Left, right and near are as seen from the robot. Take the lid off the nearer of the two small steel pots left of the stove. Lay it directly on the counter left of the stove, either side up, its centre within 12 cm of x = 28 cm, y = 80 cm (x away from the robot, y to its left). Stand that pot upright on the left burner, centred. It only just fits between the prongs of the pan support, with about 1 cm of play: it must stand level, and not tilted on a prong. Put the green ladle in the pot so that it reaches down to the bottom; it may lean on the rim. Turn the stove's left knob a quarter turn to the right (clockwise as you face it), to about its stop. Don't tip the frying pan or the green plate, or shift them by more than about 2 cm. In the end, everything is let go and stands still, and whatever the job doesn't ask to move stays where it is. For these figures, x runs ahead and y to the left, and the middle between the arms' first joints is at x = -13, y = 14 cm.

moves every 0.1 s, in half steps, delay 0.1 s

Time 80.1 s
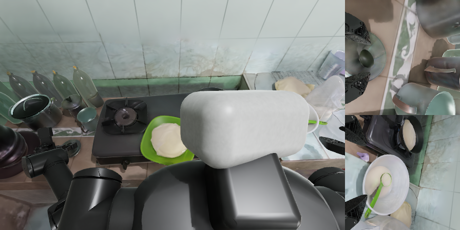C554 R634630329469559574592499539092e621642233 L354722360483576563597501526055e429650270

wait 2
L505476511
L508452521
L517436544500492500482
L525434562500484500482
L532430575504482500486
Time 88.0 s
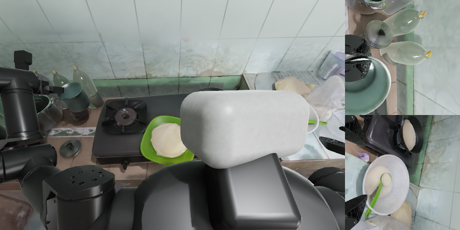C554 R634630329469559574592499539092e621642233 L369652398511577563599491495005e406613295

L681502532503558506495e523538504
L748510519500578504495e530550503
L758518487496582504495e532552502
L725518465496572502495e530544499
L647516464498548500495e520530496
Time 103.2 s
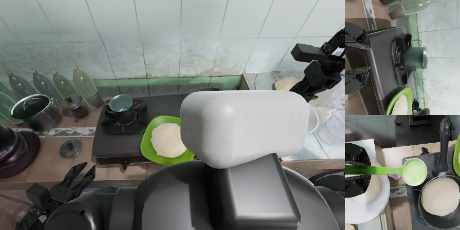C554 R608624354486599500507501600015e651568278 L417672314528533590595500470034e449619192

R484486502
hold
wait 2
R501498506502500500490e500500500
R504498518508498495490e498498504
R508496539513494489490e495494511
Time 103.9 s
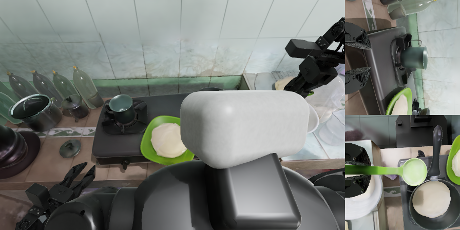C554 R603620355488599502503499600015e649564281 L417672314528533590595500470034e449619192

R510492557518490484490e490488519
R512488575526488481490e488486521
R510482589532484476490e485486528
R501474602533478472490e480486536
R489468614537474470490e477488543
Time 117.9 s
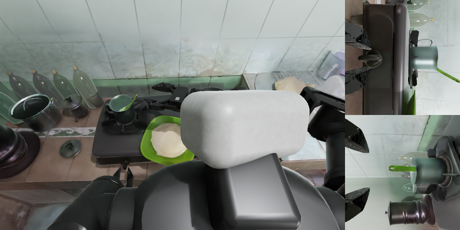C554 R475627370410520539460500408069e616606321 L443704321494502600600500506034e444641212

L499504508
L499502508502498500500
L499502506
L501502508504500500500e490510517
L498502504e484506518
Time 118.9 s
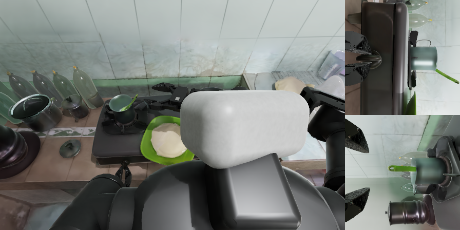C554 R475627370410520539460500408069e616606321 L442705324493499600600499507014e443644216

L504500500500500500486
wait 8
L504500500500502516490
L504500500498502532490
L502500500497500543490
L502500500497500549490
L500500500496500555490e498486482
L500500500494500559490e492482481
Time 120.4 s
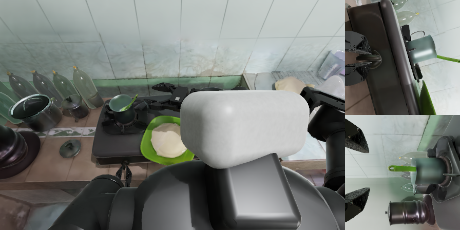C554 R475627370410520539460500408069e616606321 L443705324493499600594534507014e445643214

L502500500495500563490
L502500500495500565490
L500500500495500565490e500482480
L500500500495500565490e492482483
L502500500495500563490
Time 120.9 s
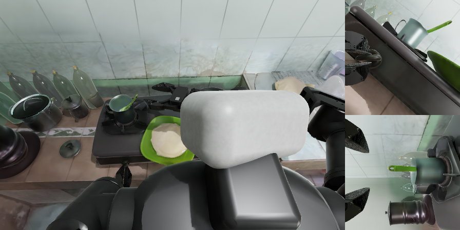C554 R475627370410520539460500408069e616606321 L443705324494499600559581505014e446639209

L500500500494500559490
L500500500496498555490
L500500500498498551490e494494497
L500500500498498540490e482496502
L502500500498502534490
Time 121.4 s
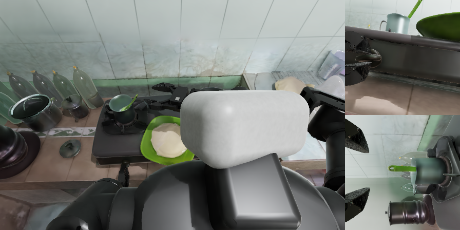C554 R475627370410520539460500408069e616606321 L443705324493499600510599502014e448637206

L500500500498500518490
hold
hold
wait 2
L498500500500500500540
L498500500500500500540
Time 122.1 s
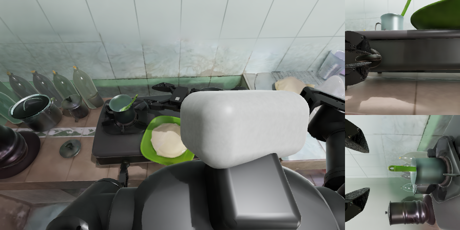C554 R475627370410520539460500408069e616606321 L443705324494500600499600500016e447637206

L498498500500500500540
L498498500500500500522
L500498498500500500509
L500500498
hold
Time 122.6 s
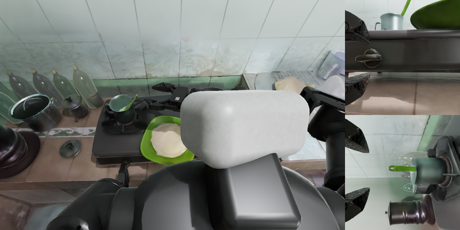C554 R475627370410520539460500408069e616606321 L443705324494500600499600500059e447636205

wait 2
L501482474
L502466445
L502460429
L502460429e476438462
L501476458e478462480
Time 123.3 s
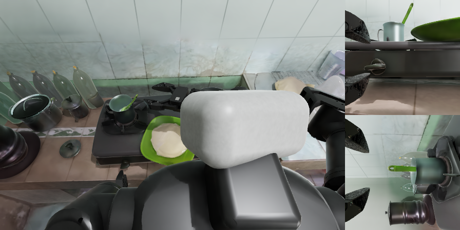C554 R475627370410520539460500408069e616606321 L443698313494499600499600501059e446629200

L509494487
L504498502
hold
hold
hold
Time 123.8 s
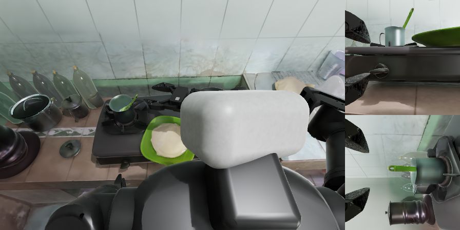C554 R475627370410520539460500408069e616606321 L444696310494500600499600500059e443625197

hold
hold
hold
hold
hold
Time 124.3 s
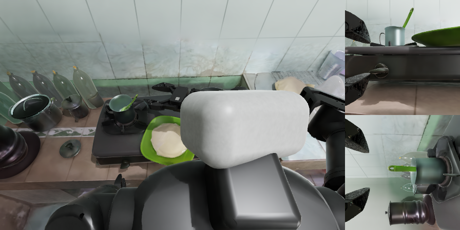C554 R475627370410520539460500408069e616606321 L444696310494500600499600500059e444625197

hold
hold
hold
hold
hold
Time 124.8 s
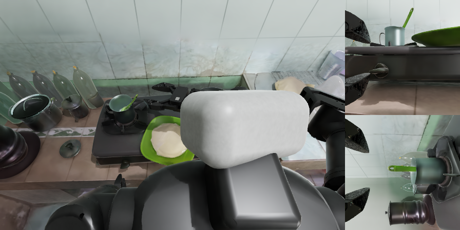C554 R475627370410520539460500408069e616606321 L444696310494500600499600500059e444625197

done
